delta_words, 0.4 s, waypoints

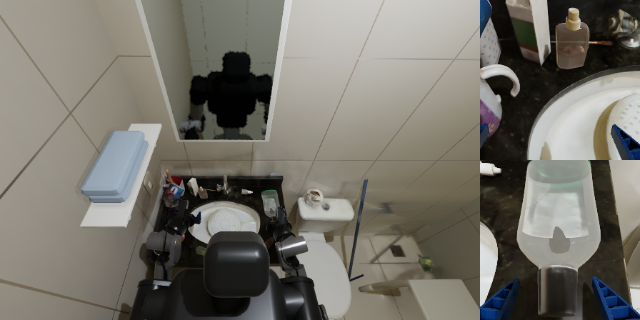R 204 1071 494, -7 66 75, 100 0 8, 63. L -249 1019 512, 12 59 80, 99 -1 -14, 101. Camera 1114, 1 76 65, 100 -1 0

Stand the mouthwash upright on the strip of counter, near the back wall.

R left 1 down 19 away 4 tipaway 0 close 44
